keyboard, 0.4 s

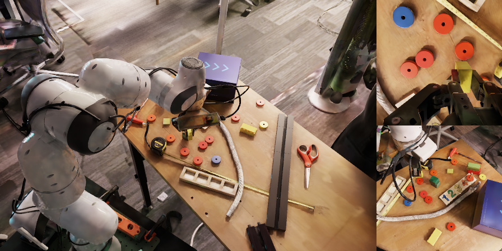R 2 1023 795, -2 100 -1, -98 -2 -19, 15. Camera 1135, 0 78 63, 100 0 0

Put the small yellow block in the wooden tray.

> d3 f36 s75 e19 x15
